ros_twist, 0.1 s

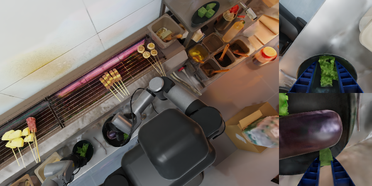R 274 173 55, 24 34 -91, 13 92 38, 21. L 198 447 39, 0 0 -100, 71 71 0, 43. Camera 140 24 1123, 18 -13 -98, -57 -82 0

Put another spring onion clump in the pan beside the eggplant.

right_twist: {linear: {x: -0.001, y: 0.001, z: -0.045}, angular: {x: 0.00, y: 0.00, z: 0.00}}
right_gripper: {position: 0.013}
left_twist: {linear: {x: 0.000, y: -0.003, z: -0.042}, angular: {x: 0.00, y: 0.00, z: 0.00}}
left_gripper: {position: 0.040}
